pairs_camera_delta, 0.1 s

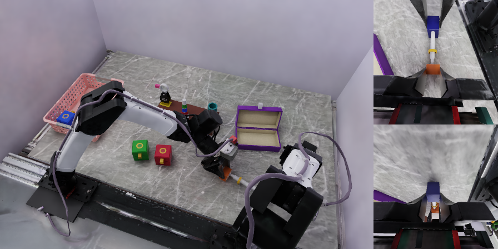R 251 221 795, 2 63 78, -58 64 -51, 34. L 133 162 847, 70 71 9, -58 63 -52, 34. Camera 799, -1 -62 -78

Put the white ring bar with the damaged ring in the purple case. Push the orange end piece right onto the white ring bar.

R: position x=-3 y=+0 z=+1 rotation rx=+0.8 ry=-0.7 rz=+0.7 grip=-34 | L: position x=+13 y=+5 z=-6 rotation rx=+0.7 ry=+0.0 rz=-1.1 grip=-34
